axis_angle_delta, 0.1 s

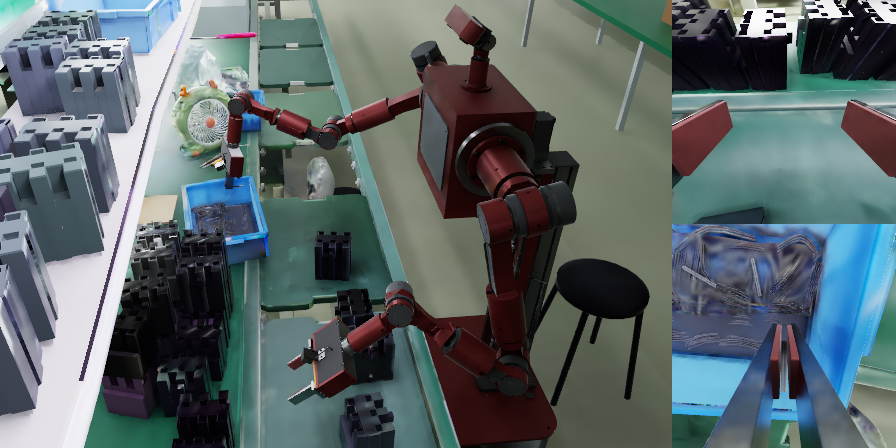R 654 -484 126, 19 3 -98, 23 -97 1, 4. L 469 420 144, 78 -1 -63, -2 -100 -1, 91. Camera 473 1313 1171, -9 -82 -56, -99 10 0

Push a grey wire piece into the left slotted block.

right position: -2.9 2.2 4.0; rotation: 0.40 -0.78 0.49 10.2; gripper: 0.0
left position: -0.1 -0.1 -0.1; rotation: 0.80 0.60 0.07 0.1
